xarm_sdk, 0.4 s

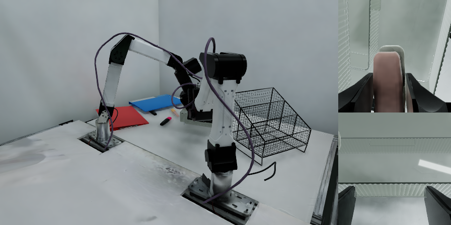R 318 -46 108, 91 31 -27, 32 -95 -1, 66. L 345 46 128, 32 -33 -89, -90 -41 -17, 27. Camera -548 -538 516, 72 58 -37, 63 -78 0
right.set_servo_cartesian([317.7, -46.3, 108.1, -178.9, -74.6, 17.5])
right.set_gripper_position(621)
left.set_servo_cartesian([345.0, 46.3, 128.0, -169.0, -25.3, -70.4])
left.set_gripper_position(256)

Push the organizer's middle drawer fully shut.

right.set_servo_cartesian([317.9, -47.7, 106.2, -180.1, -74.1, 18.4])
right.set_gripper_position(524)
left.set_servo_cartesian([356.2, 39.9, 99.8, -164.2, -25.9, -72.9])
left.set_gripper_position(105)
